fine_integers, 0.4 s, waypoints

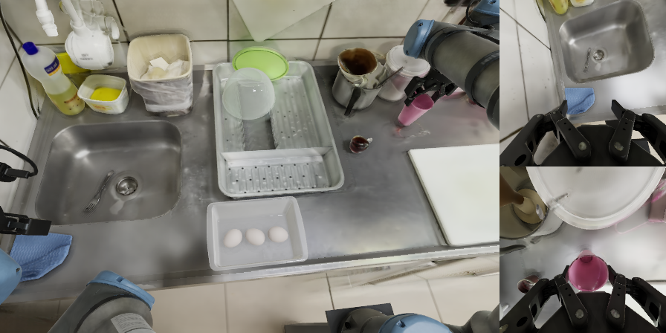R 616 -624 227, -1 0 -100, 0 -100 0, 74. L 292 400 304, 29 10 -95, -18 -97 -16, 88. Camera 72 0 871, 48 -10 -87, -10 -99 6
61617,-62372,22674,-31409,-14,79,7443,29186,39958,30360,-29636,3007,-4177,8760

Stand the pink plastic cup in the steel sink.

61679,-62395,31303,-31428,-17,-42,3448,29186,39958,30359,-29629,3003,-4194,8724
